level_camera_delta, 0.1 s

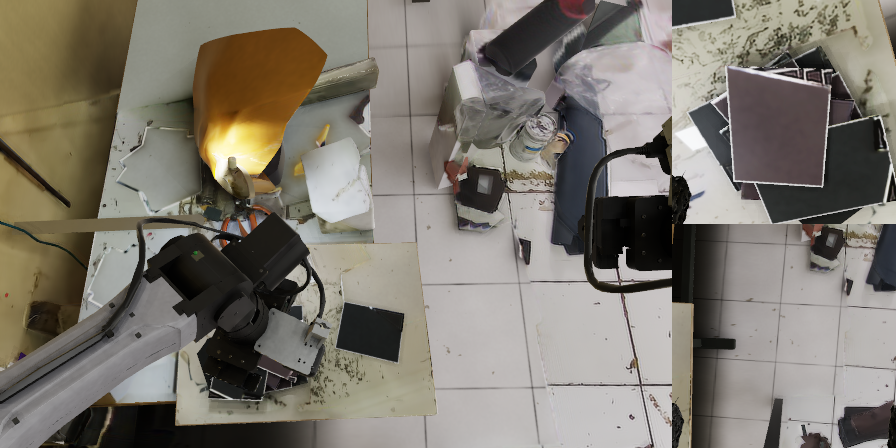R 309 494 211, -5 89 45, 100 2 5, 94. L -94 687 128, 14 99 -7, -36 -1 -93, 94. Camera 799, 0 92 40, 100 0 0

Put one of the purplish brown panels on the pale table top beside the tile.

R500500500 L509534505502498503496
